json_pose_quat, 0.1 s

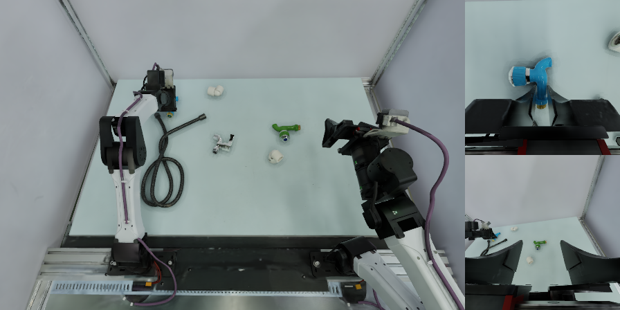R 285 -260 320, 100 2 5, 3 -98 -18, 87. L 607 292 22, 68 -2 -73, -2 -100 0, 22. Camera -124 11 853, 51 2 -86, 1 -100 -2
{"right": {"position": [0.285, -0.260, 0.320], "rotation": [0.071, -0.687, 0.055, -0.721], "gripper": 0.087}, "left": {"position": [0.607, 0.292, 0.022], "rotation": [0.006, 0.930, -0.009, 0.368], "gripper": 0.022}}

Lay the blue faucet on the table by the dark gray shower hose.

{"right": {"position": [0.291, -0.258, 0.319], "rotation": [0.060, -0.701, 0.029, -0.710]}, "left": {"position": [0.607, 0.292, 0.025], "rotation": [0.006, 0.930, -0.010, 0.368], "gripper": 0.042}}
